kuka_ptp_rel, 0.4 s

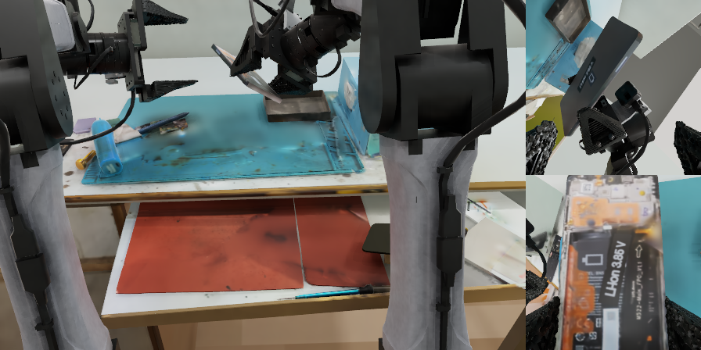R joints 4 119 106 -48 -42 6, 491 -2 179, 32 69 -65, 28 -72 -63, 75. L joints 14 117 94 -23 74 -80, 495 104 227, 41 -89 -20, 59 9 80, 93. Camera -149 -11 522, 76 0 -65, -2 -100 -2

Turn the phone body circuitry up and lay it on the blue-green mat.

R: PTP_REL {A1 2.82, A2 2.27, A3 0.32, A4 0.35, A5 8.84, A6 -22.30}
R: GRIP(63.6)
L: PTP_REL {A1 0.05, A2 -0.02, A3 0.20, A4 -0.37, A5 0.14, A6 0.21}
L: GRIP(93.8)
